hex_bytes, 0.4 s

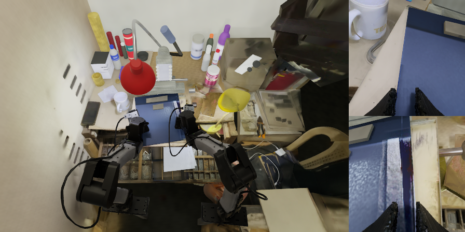R 55 839 536, -19 53 83, 97 21 9, 20. L -178 838 505, -14 50 86, 94 -20 26, 21. Camera 854, 2 84 54, 100 -2 0

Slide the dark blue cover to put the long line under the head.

87083A88C7E27F5808C9E87083C8B87E2809821C99
